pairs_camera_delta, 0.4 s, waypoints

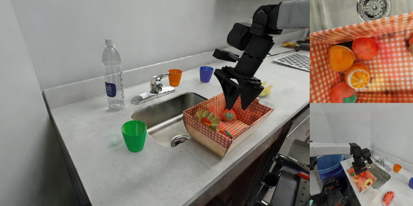R 251 10 542, -31 82 49, 85 1 52, 71. Camera 418, 1 -86 -50

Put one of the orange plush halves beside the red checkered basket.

position x=-43 y=+92 z=+48 rotation rx=+0.3 ry=-1.7 rz=+3.7 grip=-1
